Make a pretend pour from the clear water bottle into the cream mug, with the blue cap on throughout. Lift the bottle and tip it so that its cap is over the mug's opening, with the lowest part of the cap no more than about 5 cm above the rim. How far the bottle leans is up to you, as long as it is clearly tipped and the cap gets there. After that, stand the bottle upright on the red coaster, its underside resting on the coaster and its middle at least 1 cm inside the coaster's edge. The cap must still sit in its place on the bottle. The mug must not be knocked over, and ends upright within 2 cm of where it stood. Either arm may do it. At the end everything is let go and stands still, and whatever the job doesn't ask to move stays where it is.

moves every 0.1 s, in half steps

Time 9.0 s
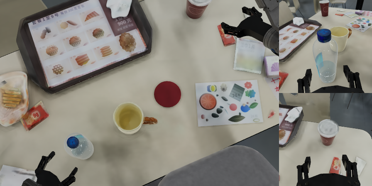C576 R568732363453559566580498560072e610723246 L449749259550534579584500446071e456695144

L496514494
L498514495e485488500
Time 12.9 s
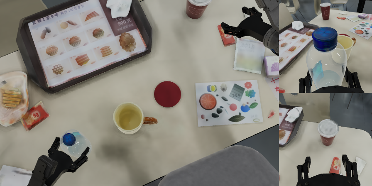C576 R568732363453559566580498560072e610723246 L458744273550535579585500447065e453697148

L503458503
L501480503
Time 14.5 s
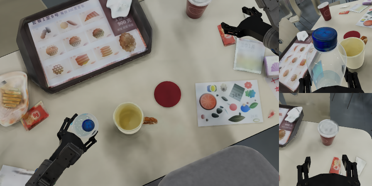C576 R568732363453559566580498560072e610723246 L464743286546535582575534443065e449702154

L522498543521510530490
L519500540521508530490
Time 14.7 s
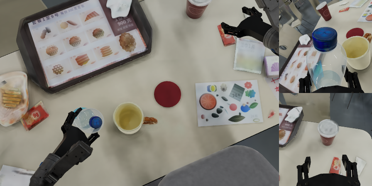C576 R568732363453559566580498560072e610723246 L466743290545535583568546444065e449704156

L516502536519506529490
L515500534519508529490
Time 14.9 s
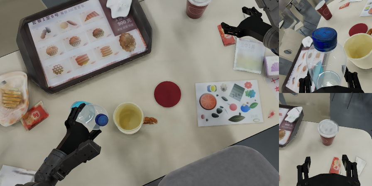C576 R568732363453559566580498560072e610723246 L467743293543534584561557445065e449706158

L514498531521508530490
L512500530521508530490
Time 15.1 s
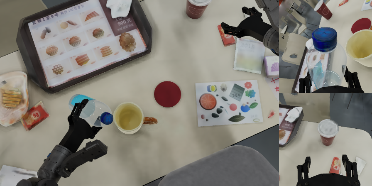C576 R568732363453559566580498560072e610723246 L468743296542533585552568448065e449707160

L513500527519508529490
L511500526519506529490
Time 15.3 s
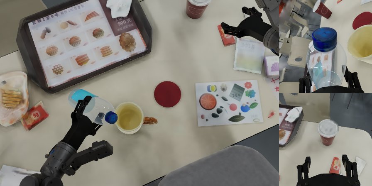C576 R568732363453559566580498560072e610723246 L469743299541532586542577451065e449709162

L513500527519506529490
L514500525519508529490
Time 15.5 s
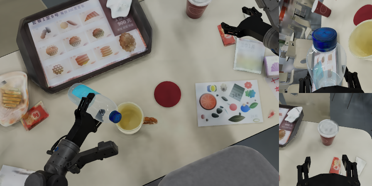C576 R568732363453559566580498560072e610723246 L471744301540531586532584455065e449710163

L512498524521508530490
L510500523521508530490
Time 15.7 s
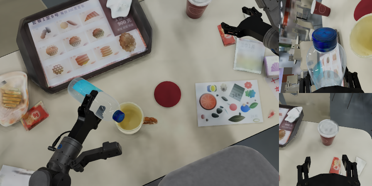C576 R568732363453559566580498560072e610723246 L472744303539529587520590461065e449711165

L512502524519506529490
L514504525519506529490
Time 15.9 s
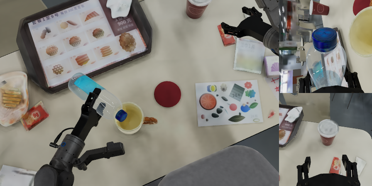C576 R568732363453559566580498560072e610723246 L473744305538528588509594467065e449712166

L513504522518506526490
L509502514511504517490
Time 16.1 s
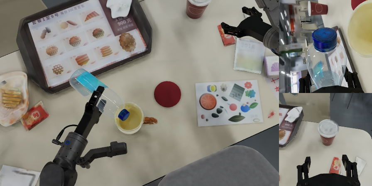C576 R568732363453559566580498560072e610723246 L474745307537527589499596471065e449713168

L508500512508504512490
L506500513512504513490
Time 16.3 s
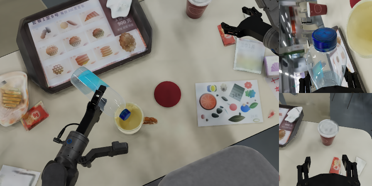C576 R568732363453559566580498560072e610723246 L475745308538526589494596474065e449713169

L508502514511504515490
L507502509507502509490
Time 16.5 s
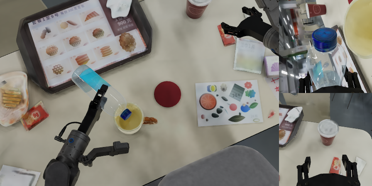C576 R568732363453559566580498560072e610723246 L476746309538525589489597477065e449714170

L505500510507502509490
L504504512510502513490
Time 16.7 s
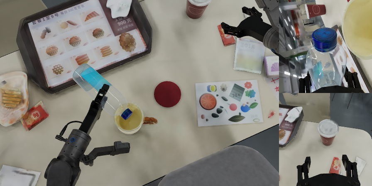C576 R568732363453559566580498560072e610723246 L476746309538524589485597480065e449714170

L505500510507502509490
L502500505
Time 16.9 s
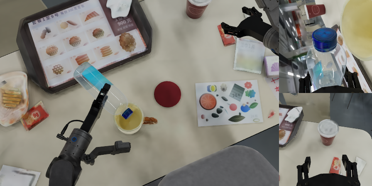C576 R568732363453559566580498560072e610723246 L476747310538524590482597482065e449715171

L500496504
hold
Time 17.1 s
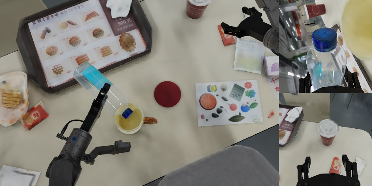C576 R568732363453559566580498560072e610723246 L476746310538524589482597482065e449715171

hold
L511492511493502495490
L521486517485504490490
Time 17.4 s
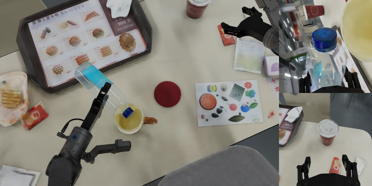C576 R568732363453559566580498560072e610723246 L478747311539527588484596477065e449715173

L533472526481506484490
L540470530477508482490
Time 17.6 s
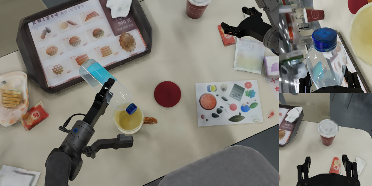C576 R568732363453559566580498560072e610723246 L481745313543533584490594469065e449717176

L545470528476508480490
L546472526474508479490
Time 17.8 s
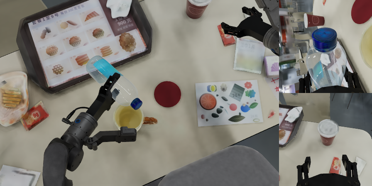C576 R568732363453559566580498560072e610723246 L486743315548538579496591459065e449719182

L545480522471508480490
L546482520471508480490
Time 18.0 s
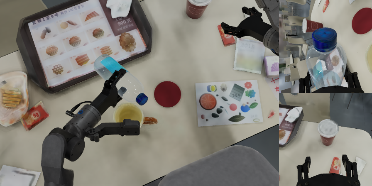C576 R568732363453559566580498560072e610723246 L490742317553543573501586449065e449720188

L545490516472508478490
L546494514472508478490
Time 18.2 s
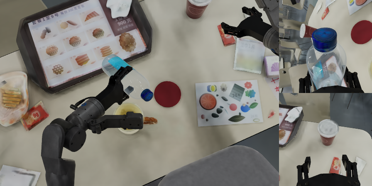C576 R568732363453559566580498560072e610723246 L495741318559546567506580440065e449722194

L545498511471508480490
L546500507472508478490
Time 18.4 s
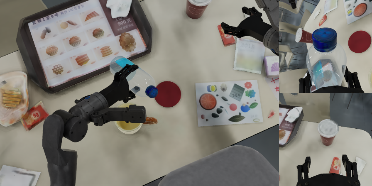C576 R568732363453559566580498560072e610723246 L500741318564548560510572431065e450723199

L545504505472508478490
L546508503469508479490
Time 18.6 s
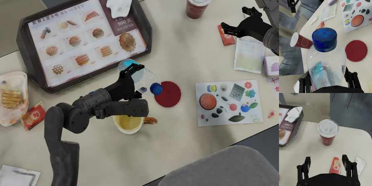C576 R568732363453559566580498560072e610723246 L505742318570549552513563424065e451723204

L546508503469508479490e491492550
L547508501470508478490e486488548
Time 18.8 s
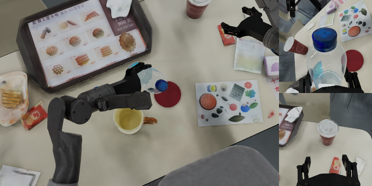C576 R568732363453559566580498560072e610723246 L510742318575548545516553417065e451723209

L541516499469508481490
L541518499469508481490
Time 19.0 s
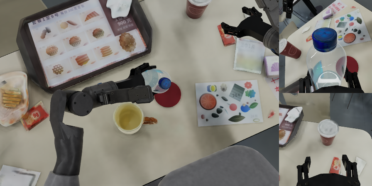C576 R568732363453559566580498560072e610723246 L514744318580548537517542411065e451722214

L545514500469508479490e497488546
L541516499470506478490e491484546
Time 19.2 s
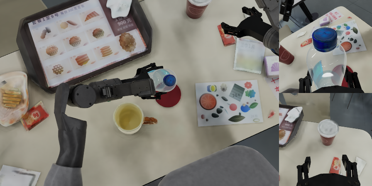C576 R568732363453559566580498560072e610723246 L519745317585544530517530406065e452721218

L534524500469508481490
L532528500469508481490
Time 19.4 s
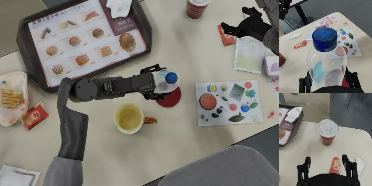C576 R568732363453559566580498560072e610723246 L522748317588541523516518403065e452720222

L529526503473508481490
L518528503478506485490e495480541
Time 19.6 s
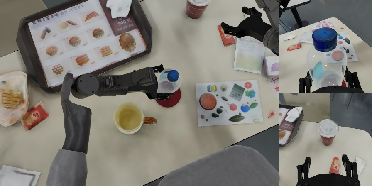C576 R568732363453559566580498560072e610723246 L525750317592537517514508401065e454719227

L512524503481504488490e484476537
L502524501487502495490
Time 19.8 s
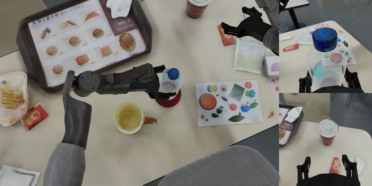C576 R568732363453559566580498560072e610723246 L526753317593534514514502401065e453717230

L500520500494502498490
L504514500
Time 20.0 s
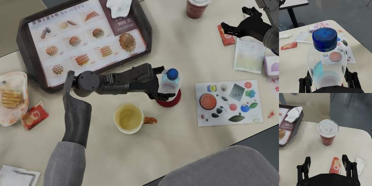C576 R568732363453559566580498560072e610723246 L525755317593534513513501401065e453716231

L502512501e481486510
L503512499e477482510
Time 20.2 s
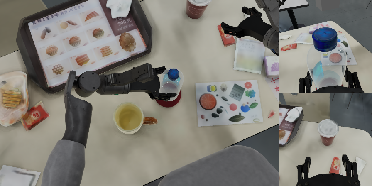C576 R568732363453559566580498560072e610723246 L526755317594533513513501401065e452715232

L496518499
L498516499
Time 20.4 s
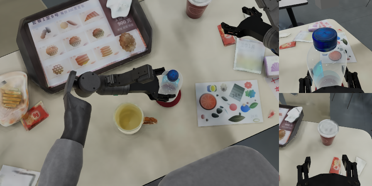C576 R568732363453559566580498560072e610723246 L526757317593534512513501401065e450715232

L499506502
L499506502e492494503
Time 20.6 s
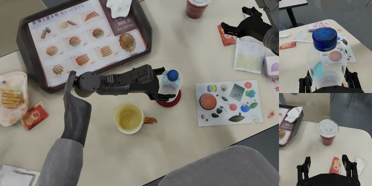C576 R568732363453559566580498560072e610723246 L526757317594533512513501401065e450714233

L499506502e493494502
L496506499
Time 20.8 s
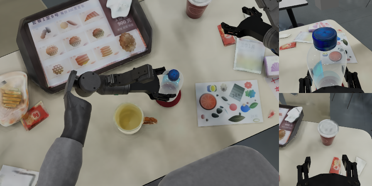C576 R568732363453559566580498560072e610723246 L526757317594533512512501401065e450714233

L496506499
L496506499
L496506499
L496506499
L498504499
L498504499
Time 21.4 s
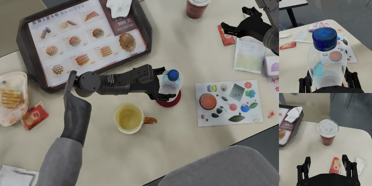C576 R568732363453559566580498560072e610723246 L526757317593533512512501401065e450714233

L498504499499498502514
L498504499500498500508
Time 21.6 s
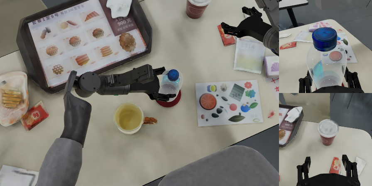C576 R568732363453559566580498560072e610723246 L526757317593534513513501401067e450714233

L498504499500500500507
hold
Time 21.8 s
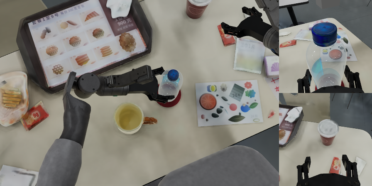C576 R568732363453559566580498560072e610723246 L525758317593534513514501401071e449714232

L504494500
L504496500
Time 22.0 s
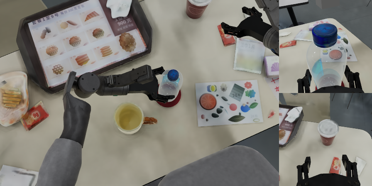C576 R568732363453559566580498560072e610723246 L525758317593534513513501401071e449714232

L504498500
L480488496
